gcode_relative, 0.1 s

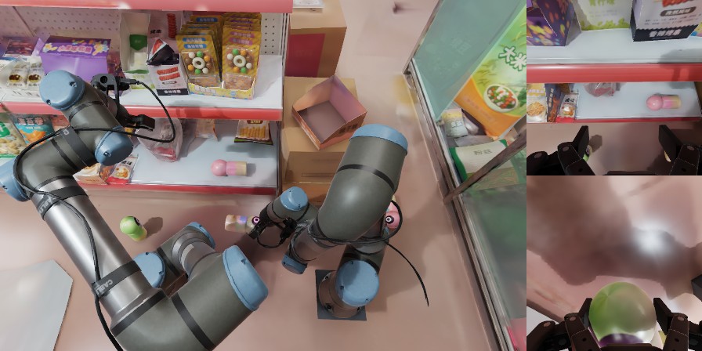R 236 0 148, -2 41 -91, -85 48 23, 78. L 375 356 574, 47 -3 -88, 0 -100 4, 88. Camera -169 -32 1239, 51 1 -86, 4 -100 1

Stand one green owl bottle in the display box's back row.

T1 G91 G1 X7.8 Y-5.5 Z23.5 A-1.2 B-2.9 C2.9 S38.3
